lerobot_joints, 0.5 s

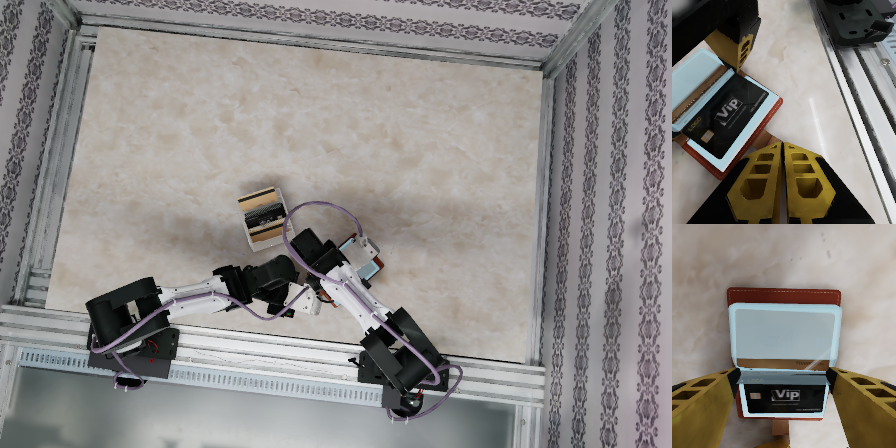R joints 45 94 50 -47 13 86, 204 -149 24, 16 -17 -97, -66 -75 2, 84. L joints -59 104 44 8 24 28, 129 -78 19, -9 -69 -72, -99 14 -1, 0. Camera 55 -150 1451, 18 2 -98, 11 -99 0
{"right_j1.pos": 44.5, "right_j2.pos": 93.8, "right_j3.pos": 50.4, "right_j4.pos": -46.7, "right_j5.pos": 12.7, "right_j6.pos": 86.0, "right_grip.pos": 90, "left_j1.pos": -59.3, "left_j2.pos": 104.0, "left_j3.pos": 44.3, "left_j4.pos": 8.2, "left_j5.pos": 24.4, "left_j6.pos": 27.6, "left_grip.pos": 0}

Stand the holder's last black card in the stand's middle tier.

{"right_j1.pos": 43.3, "right_j2.pos": 91.7, "right_j3.pos": 52.6, "right_j4.pos": -49.7, "right_j5.pos": 16.9, "right_j6.pos": 84.7, "right_grip.pos": 86, "left_j1.pos": -59.0, "left_j2.pos": 105.8, "left_j3.pos": 44.0, "left_j4.pos": 7.8, "left_j5.pos": 23.7, "left_j6.pos": 28.5, "left_grip.pos": 0}
